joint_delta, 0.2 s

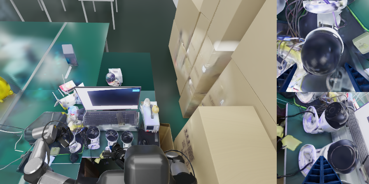R joints -46 -15 77 -97 7 55 -81, 343 186 133, 56 57 -60, 78 -13 61, 0. L joints -36 75 -35 -57 -91 -59 59, 430 558 159, 29 0 -96, -69 70 -21, 96. Camera -54 15 1294, 63 -4 -77, -3 -100 3

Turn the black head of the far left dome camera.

L497491498511497504505501
